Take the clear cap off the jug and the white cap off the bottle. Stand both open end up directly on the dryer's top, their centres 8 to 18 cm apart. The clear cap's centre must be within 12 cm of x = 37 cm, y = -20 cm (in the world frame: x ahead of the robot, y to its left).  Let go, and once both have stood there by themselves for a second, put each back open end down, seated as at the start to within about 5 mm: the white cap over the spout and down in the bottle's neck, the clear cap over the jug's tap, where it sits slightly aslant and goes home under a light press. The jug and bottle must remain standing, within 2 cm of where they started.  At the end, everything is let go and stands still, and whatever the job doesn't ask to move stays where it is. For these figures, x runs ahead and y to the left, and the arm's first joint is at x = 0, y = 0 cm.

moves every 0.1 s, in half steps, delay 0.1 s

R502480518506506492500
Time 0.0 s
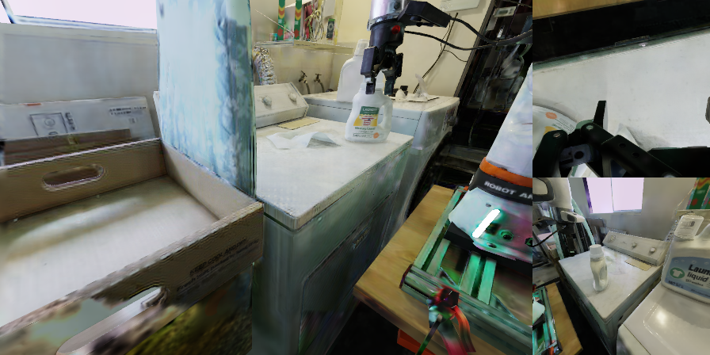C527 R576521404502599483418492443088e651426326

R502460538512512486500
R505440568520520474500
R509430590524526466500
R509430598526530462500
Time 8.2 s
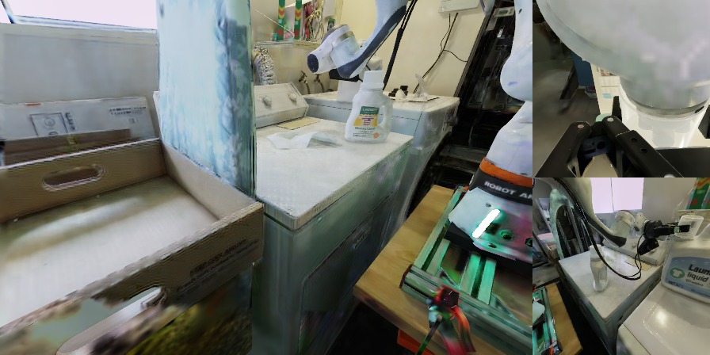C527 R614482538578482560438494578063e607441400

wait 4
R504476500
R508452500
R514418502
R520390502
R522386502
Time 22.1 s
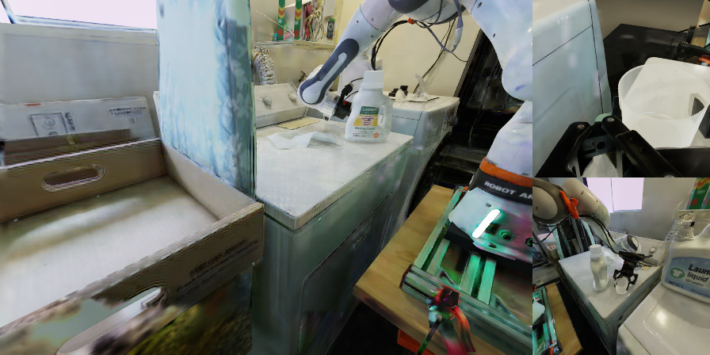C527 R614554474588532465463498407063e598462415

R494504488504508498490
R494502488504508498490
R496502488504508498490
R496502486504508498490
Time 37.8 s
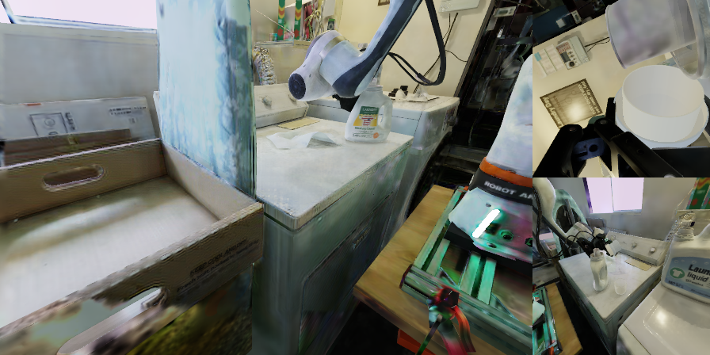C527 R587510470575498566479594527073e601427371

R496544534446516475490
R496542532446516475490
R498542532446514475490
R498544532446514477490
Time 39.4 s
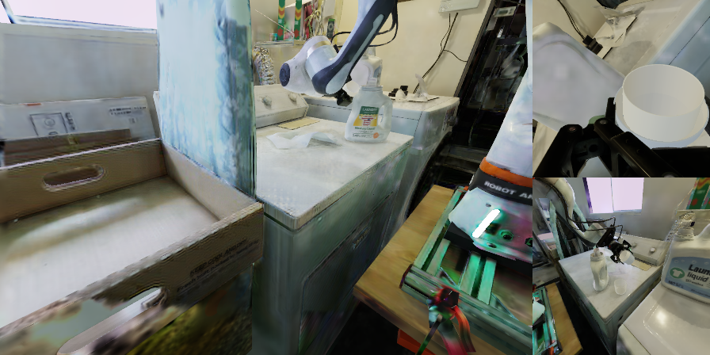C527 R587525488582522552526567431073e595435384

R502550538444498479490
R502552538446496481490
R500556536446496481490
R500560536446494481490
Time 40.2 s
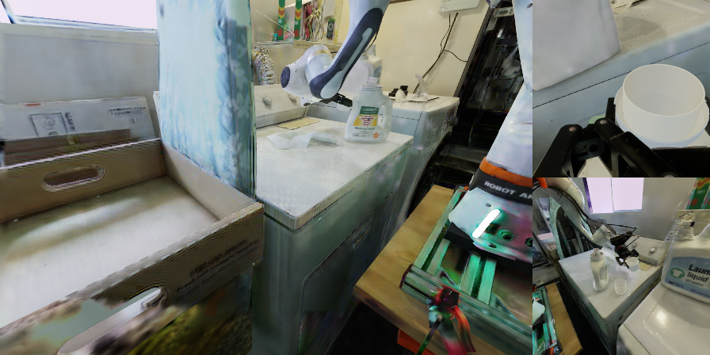C527 R588537497582530548545517412073e593441392

R496572520470498488490
R496566514482502494490
R496558508490504496490
R496554506494504498490
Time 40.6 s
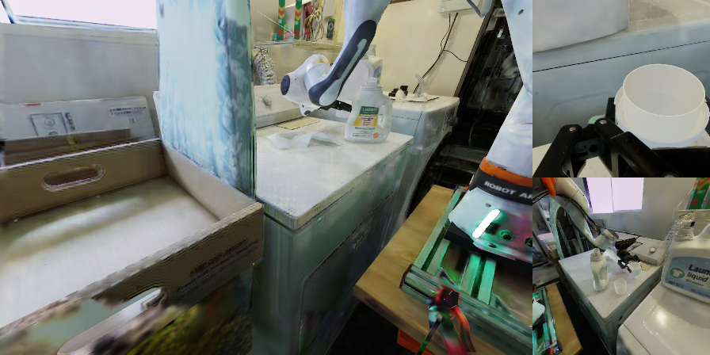C527 R589544499582532547549502413073e591445395

R498550504494506500490
R498542504496506500490
R498540504498506500490
R498540504498506500490
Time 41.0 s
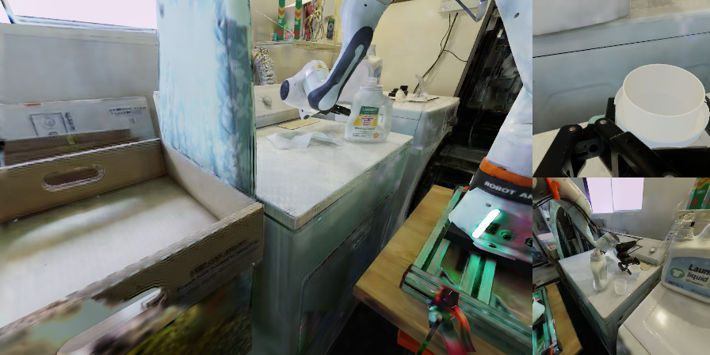C527 R588549499582532547550500413073e589447397

R500538504498506500490
R500538504498506500490
R500536504500506502490
R500532502500506502490
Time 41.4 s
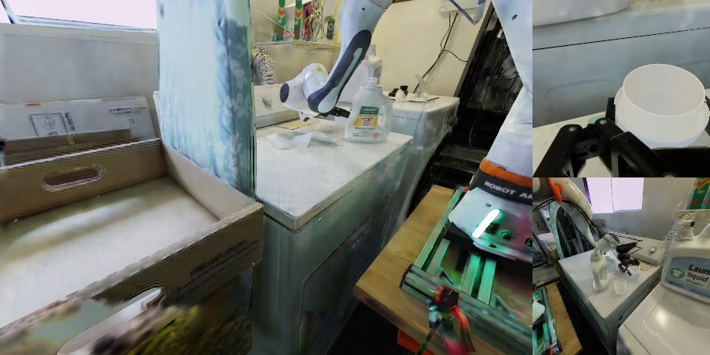C527 R588551499582532547550499413073e589448398

R500528502500506502490
R502524502502506502490
R502524502502508502490
R502524502502508500490
R502524502500506500490
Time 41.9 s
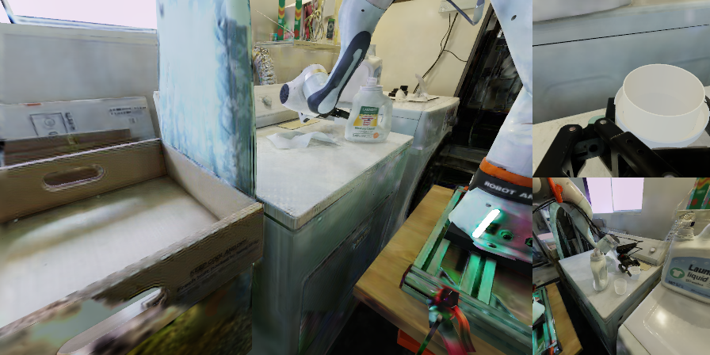C527 R588552499582533547550499413073e588449398

R502520502
R502512502
R502504502
hold
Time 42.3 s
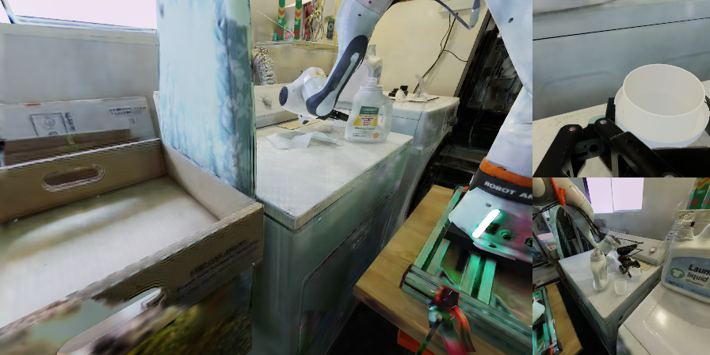C527 R588554500583533545548500412073e587451400

R500504496
R500504494
R500502494
R500502494
R500502494
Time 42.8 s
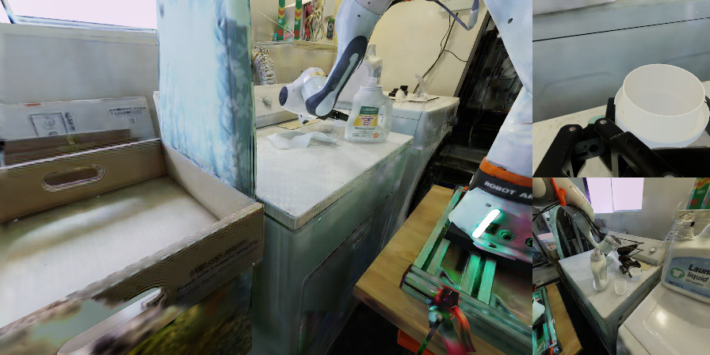C527 R588554500583533545548500412073e587451400

R500502494
R500502494
R500502496
R500504496
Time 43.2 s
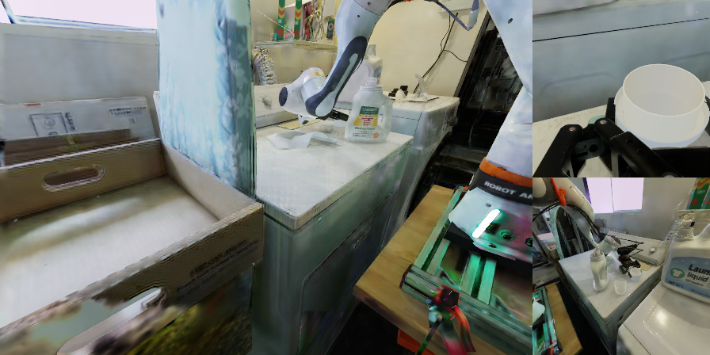C527 R588554500583532545548500412073e587451400

R500504496
R500504498
R500500498
R500498498
R500498498500500500516
R500498498500500500516
R500498498500500502516
R500494502500500500510
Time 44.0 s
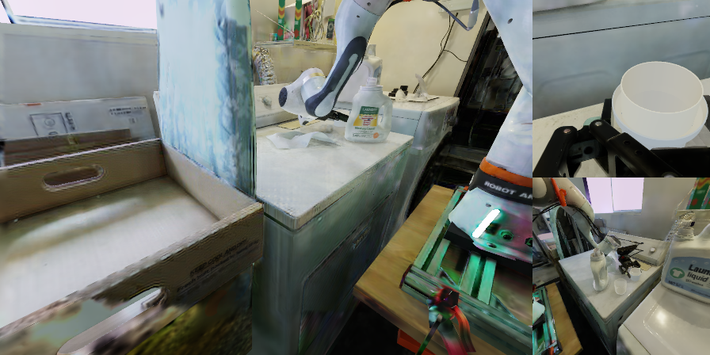C527 R588556499584533544547499412083e587451400

R500484508
R498480510
R498480510
R500480508
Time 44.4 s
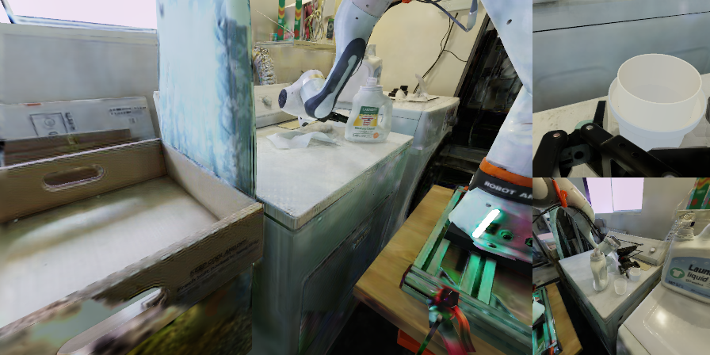C527 R588556499584533544547499412088e586452400

R502484506
R504488504
R504494502
hold
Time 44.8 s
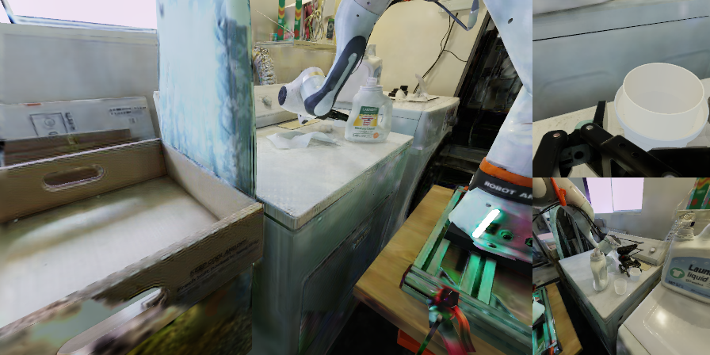C527 R588554500584533544547500411088e587451400

hold
hold
hold
hold
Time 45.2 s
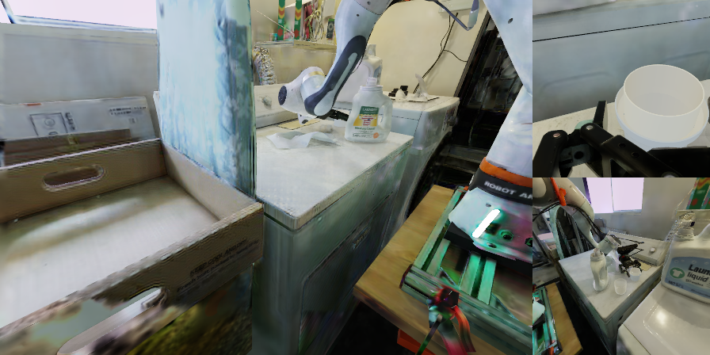C527 R588554500584533544547499412088e587451399

hold
hold
hold
hold
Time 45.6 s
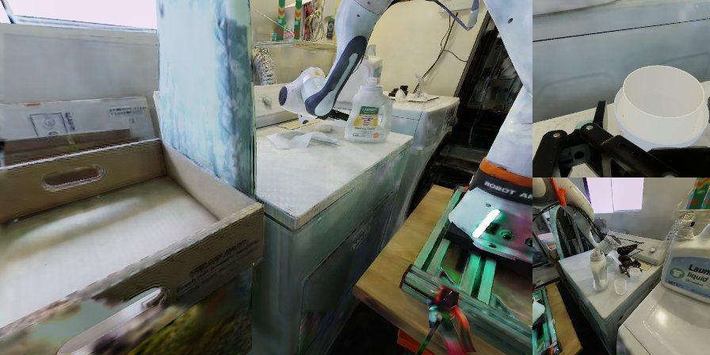C527 R588554500584533544547499412088e587451400

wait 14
R500500498502500500460
R500500498502500500460
R500500498502500500460
R500500500500500500460
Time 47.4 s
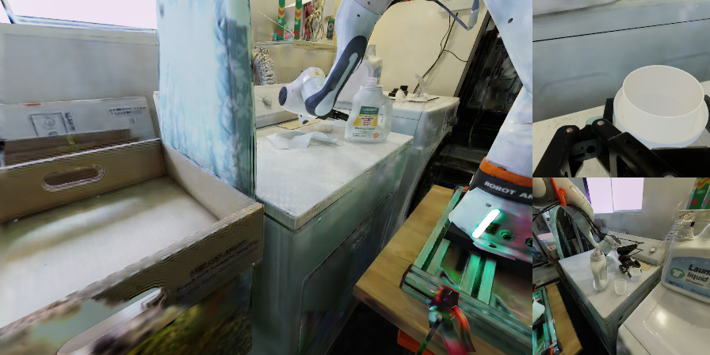C527 R588554500584532544547499412073e587451400

R500500500500500500460
R500500500500500500460
R500500500500500500460
hold
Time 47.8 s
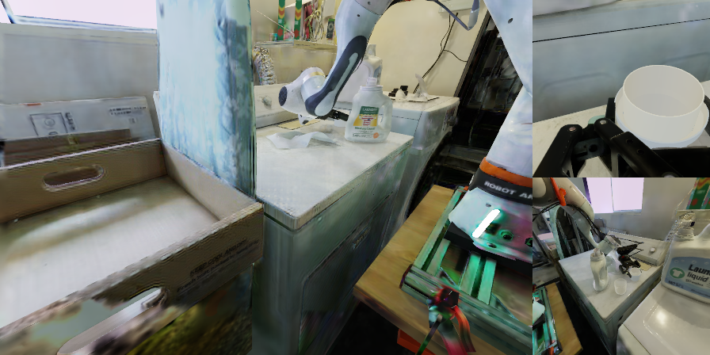C527 R588554500584532544547499412073e587451399

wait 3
R500472500
R500444500
R500418498502500502490
R498402496
R498408490516502506490
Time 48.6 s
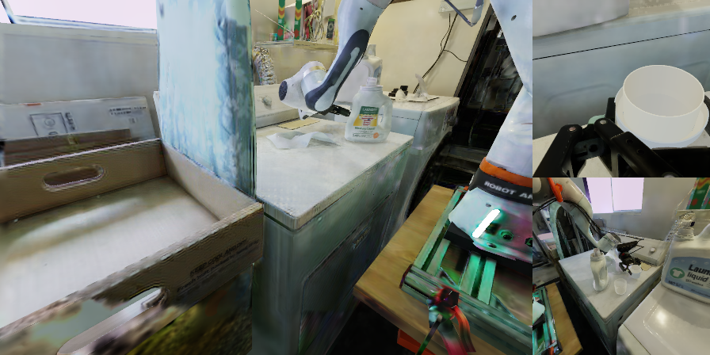C527 R588547500584532545547502412073e589448397

R496420482530504510490
R494436476540506514490
R492448472548506514490
R490456472550506516490
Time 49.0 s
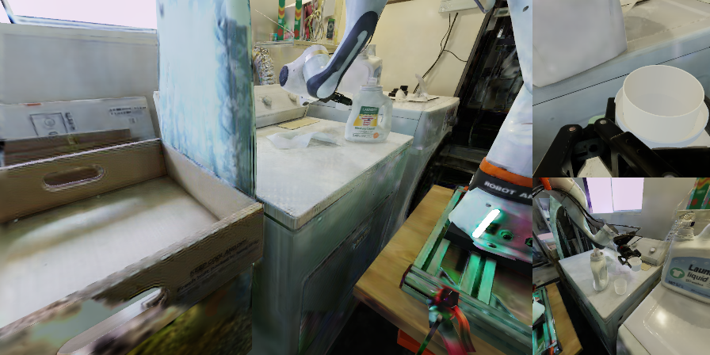C527 R588535499583530547544518412073e592442392

R490458472552504517490
R492460472552504517490
R494460472552504519490
R494460472552504519490
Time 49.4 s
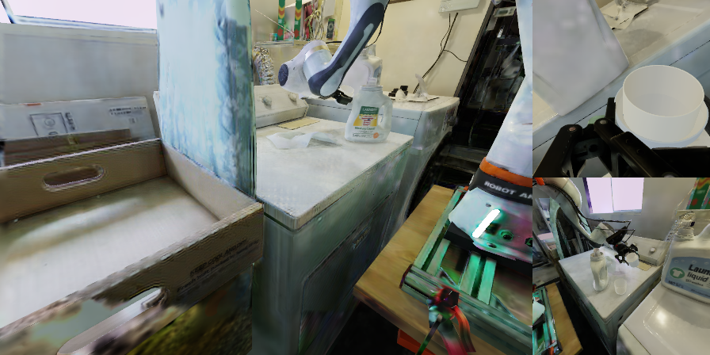C527 R586529495582524552538545419073e593438388

R492462472552502519490
R492464472552502519490
R492468472550500522490
R492470472550500522490
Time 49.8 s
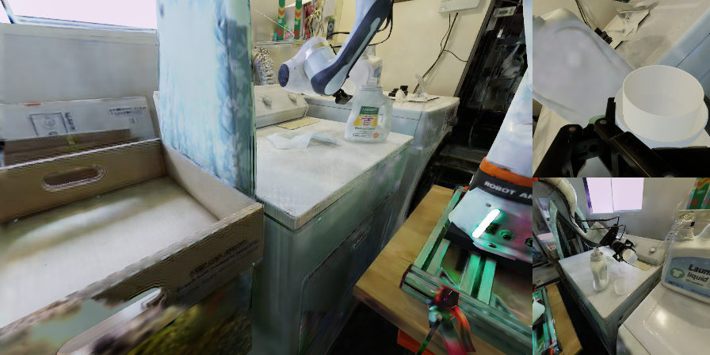C527 R584523491581519556530568434073e594435384

R492470474550500524490
R492470472550498524490
R492470474550498524490
R492470472550496524490
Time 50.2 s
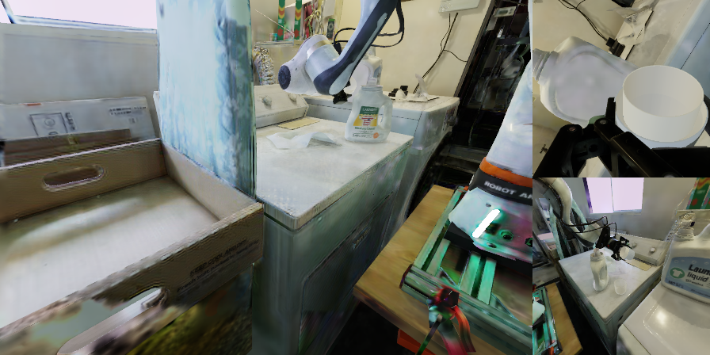C527 R583519486578512561519588457073e595433380

R492472472550496524490
R492472472548496526490
R492474472548494526490
R492472472548494526490
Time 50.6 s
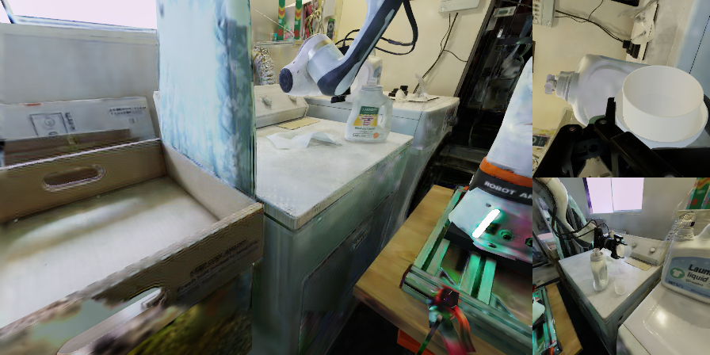C527 R582516483576507564509597479073e595432377

R492472472548492526490
R492472472546492528490
R492474472546492528490
R494472470544490528490
